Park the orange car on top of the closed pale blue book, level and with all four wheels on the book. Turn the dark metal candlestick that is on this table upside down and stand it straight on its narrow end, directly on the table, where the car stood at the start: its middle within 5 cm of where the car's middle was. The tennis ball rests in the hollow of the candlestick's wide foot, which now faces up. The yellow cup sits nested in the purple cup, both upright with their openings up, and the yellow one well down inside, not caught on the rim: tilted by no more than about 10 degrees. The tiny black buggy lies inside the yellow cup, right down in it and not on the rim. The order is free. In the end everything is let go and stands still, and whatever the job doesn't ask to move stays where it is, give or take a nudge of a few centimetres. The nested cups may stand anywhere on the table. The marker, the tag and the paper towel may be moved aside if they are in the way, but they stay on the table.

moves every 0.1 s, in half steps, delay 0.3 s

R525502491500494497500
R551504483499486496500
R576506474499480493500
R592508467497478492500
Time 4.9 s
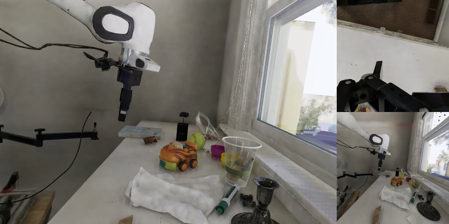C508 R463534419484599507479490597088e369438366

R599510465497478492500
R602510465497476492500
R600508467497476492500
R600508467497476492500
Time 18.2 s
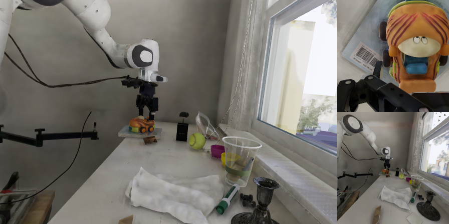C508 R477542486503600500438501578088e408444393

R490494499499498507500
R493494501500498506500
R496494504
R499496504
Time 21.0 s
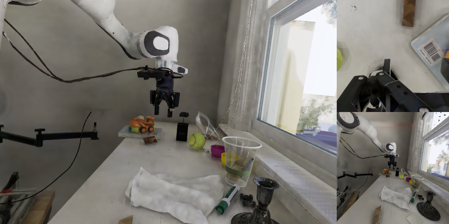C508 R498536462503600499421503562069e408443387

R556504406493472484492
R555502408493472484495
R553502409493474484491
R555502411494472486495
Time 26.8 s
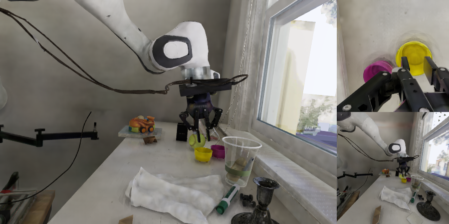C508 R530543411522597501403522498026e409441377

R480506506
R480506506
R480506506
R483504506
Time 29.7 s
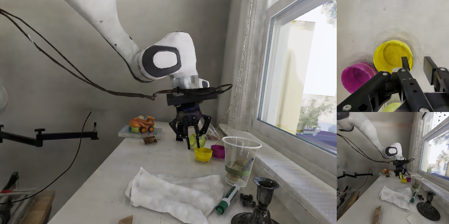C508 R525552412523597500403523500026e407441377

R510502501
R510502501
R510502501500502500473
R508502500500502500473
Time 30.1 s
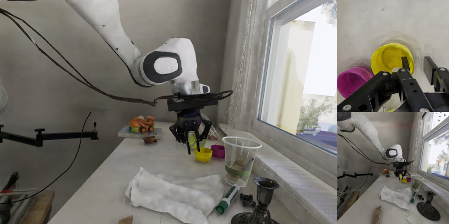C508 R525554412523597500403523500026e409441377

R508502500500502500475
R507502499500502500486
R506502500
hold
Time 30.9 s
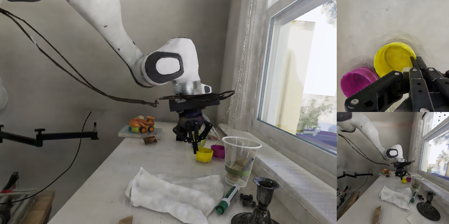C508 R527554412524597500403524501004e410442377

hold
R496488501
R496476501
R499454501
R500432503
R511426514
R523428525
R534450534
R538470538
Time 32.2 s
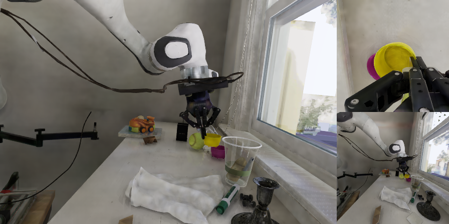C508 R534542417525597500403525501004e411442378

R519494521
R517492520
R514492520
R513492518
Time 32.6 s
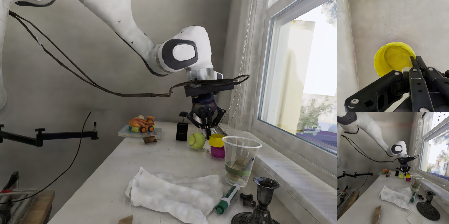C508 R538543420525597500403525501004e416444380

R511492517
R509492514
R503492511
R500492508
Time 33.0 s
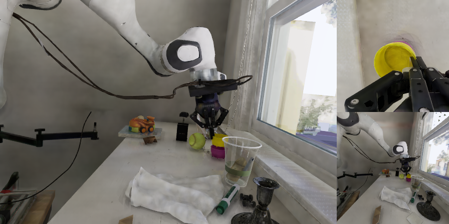C508 R541543421525597500403525501004e418445381

R496492507
R494492506
R494492506
R494494506
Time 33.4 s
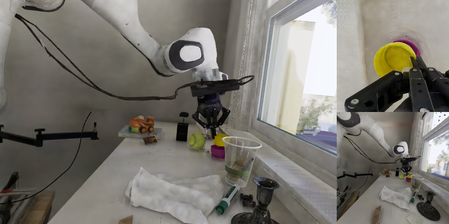C508 R542543422524597500403524501004e419446381

R496496504
hold
hold
hold
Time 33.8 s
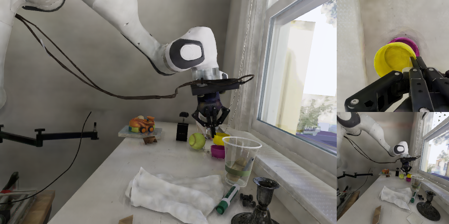C508 R542543423524597500403524501004e420446381

hold
R500512500
R500524503
R500540503
R500552503
R501544501
R501530501
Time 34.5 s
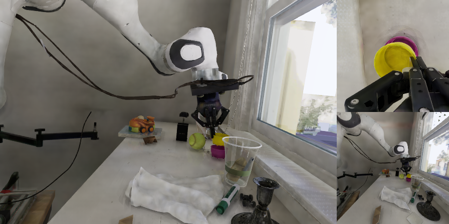C508 R541544423523597500403523501004e420446382

R501516501
R503506500
hold
hold
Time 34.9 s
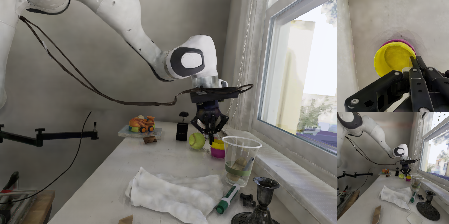C508 R541549423521598499402521501004e422448382

R497502497
R496500496500500500514
R497498497500500500510
R497496497500500500509
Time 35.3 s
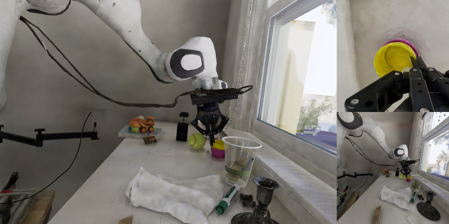C508 R542550424523597500403523501004e422448382

R496496499
R496496499
R497496500
hold
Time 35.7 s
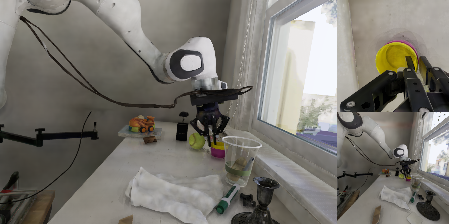C508 R542550424523597500403523501013e422448382

hold
hold
hold
hold
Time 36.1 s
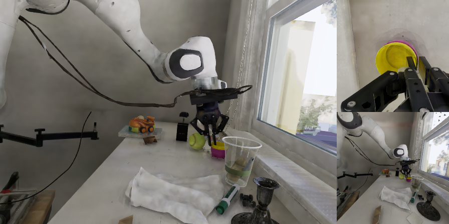C508 R542550423523597500403523501013e422447382

hold
R497490500
R494480500
R490462499
R484448499
R487456499
R490470499
R494488500
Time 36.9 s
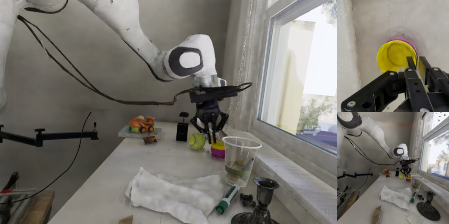C508 R541547424524597500403524501013e421447382

R496500499
R497504500
R497504500
hold
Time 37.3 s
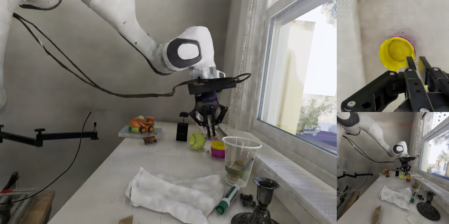C508 R540542423525597500403525501013e418445381

hold
hold
R503500503
R504500504
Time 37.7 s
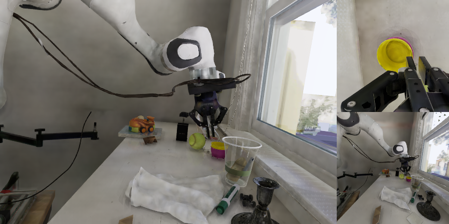C508 R540542423524597499403524501013e418445381

R504500504
R504500504
R504476490
R506450477
R505436455
R502428441
R498436425
R495446417500500500500
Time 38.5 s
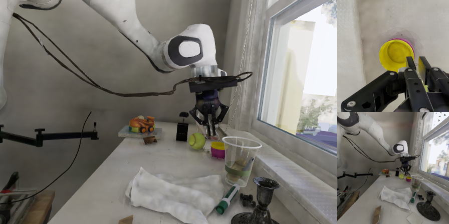C508 R540540422523597500403523501013e417445380

R495460411499502501505
R494468410500502503505
R495474411501502501506
R495476411501502501500
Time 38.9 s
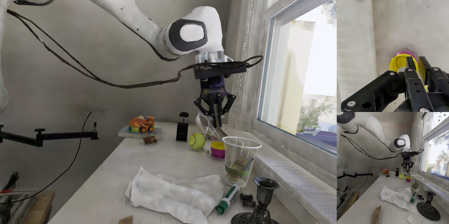C508 R542531411523597500403523502014e414443377

R494478410500502500500
R492480408500504500500
R492480408
R491480410500502500500
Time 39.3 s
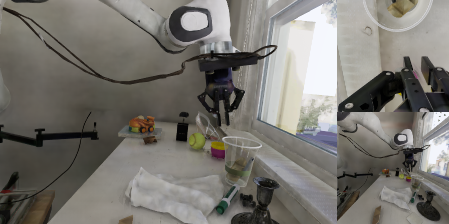C508 R543527397522598499402522504020e413442375

R491480410501502501506
R492480411501504501506
R494480410501504501506
R497480410
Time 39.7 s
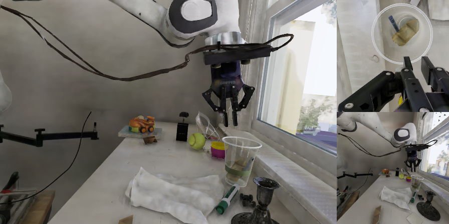C508 R543524382521598499402521507021e411442372

R498484411500502500500
R498490411500502500500
R501502414500502500500
R502514415500502500500
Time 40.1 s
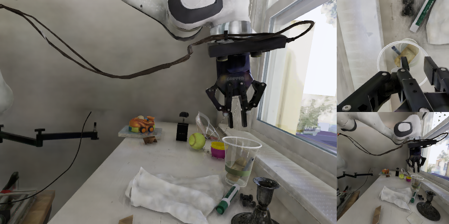C508 R543522369520598499403520509027e411441370

R504538425500502500505
R507558436500502500505
R511580458
R511592474
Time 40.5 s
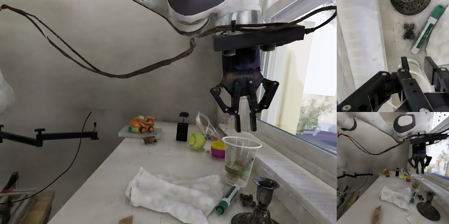C508 R542523355519598498403519512029e412442368

R510594487
R507584493
R506568494
R503542494
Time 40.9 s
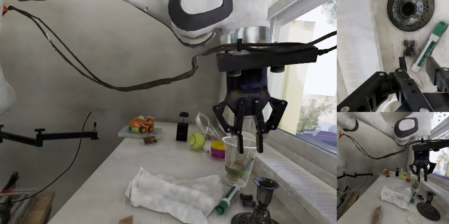C508 R543533350518598498402518513033e415443367

R503532494
R503528494
R503528494
R503528494
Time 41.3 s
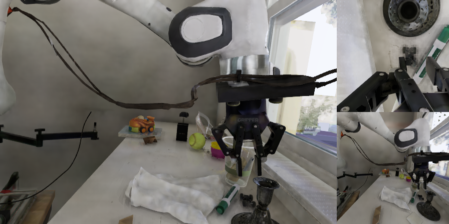C508 R544543349518598498402518513033e419445367

R503528494
R503526494
R501524496
R501524496
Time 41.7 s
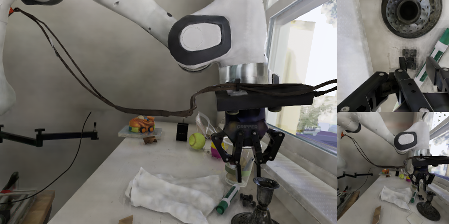C508 R544547349518598498402518513033e420445367

R501518496
R501512496
R501506496
R501504496
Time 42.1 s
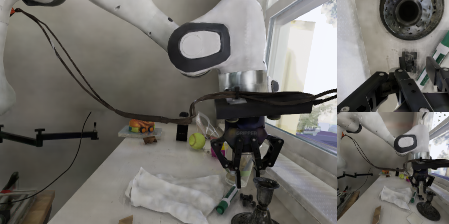C508 R544549349518598498402518513033e421446367

R500504494
R499502496
hold
hold
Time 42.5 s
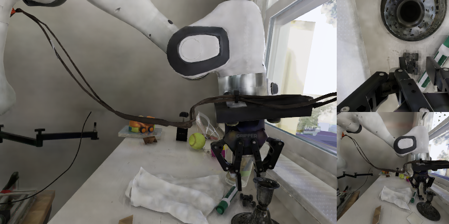C508 R545550349519598498403519512033e421446367

R497496503
R497496503
R497496503
R497496503
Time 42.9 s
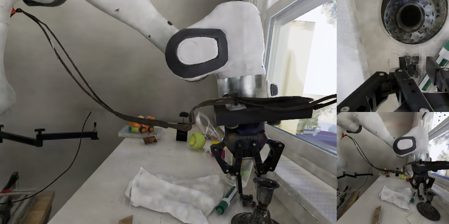C508 R545551348520598498403520512033e421446367

R497498503
R496498501
hold
hold
hold
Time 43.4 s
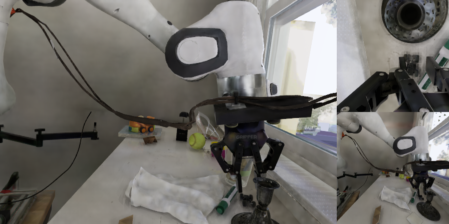C508 R545550349520598498403520512033e421446367

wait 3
R504516501
R509532503
R514542508
R518548513500500497500
R521542518
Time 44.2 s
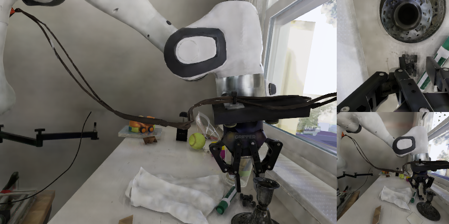C508 R544551349520598498403520512033e420446367

R520534522
R519522518
R517514511
R514510506
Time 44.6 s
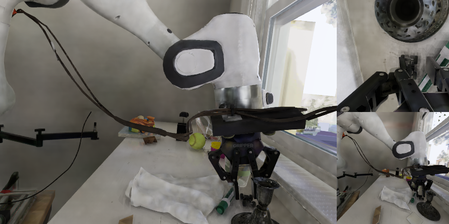C508 R544556351521598498403521511033e422447367

R513510501
R513510501
R513510501
R513510501500504500467
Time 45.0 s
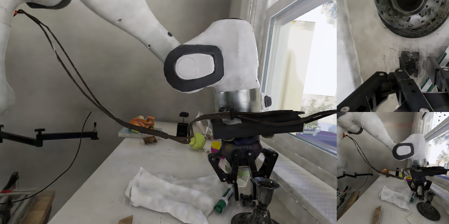C508 R545557352521598498403521510033e423447368

R511506503500502500467
R510502501500502500470
R504504501499500501481
R501504499499500501491
R499506496
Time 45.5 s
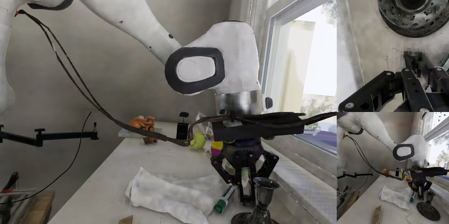C508 R546557353522598498403522512009e424447368

R497504494
R496504493
R496504493
R496504493
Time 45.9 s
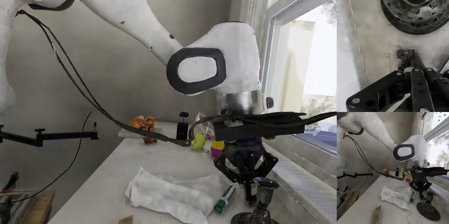C508 R547557353522598498403522512000e424448368

R497504494
R497504494
R494494494
R491484497
R487466499
R486448503
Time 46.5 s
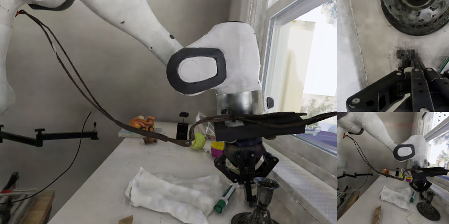C508 R547557353522598498403522512000e424448368

R483428506
R480410509
R483420509
R485436510
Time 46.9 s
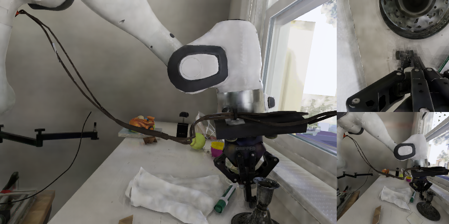C508 R546556352520598497403520512000e424447367

R487458510
R490470510
R492476509
R492476509
